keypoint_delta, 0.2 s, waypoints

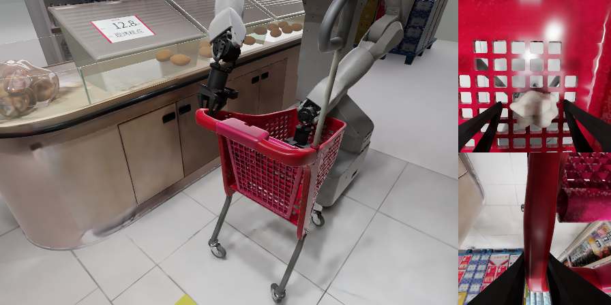R -70 410 803, -29 89 -35, 77 0 -64, 25. L 274 708 965, -17 97 -16, -76 -2 65, 89. Base. Camera 1116, 0 56 83, 100 0 0

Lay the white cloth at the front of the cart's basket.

R500500500503500497497500503 L500503498504501497496500503 B500500500
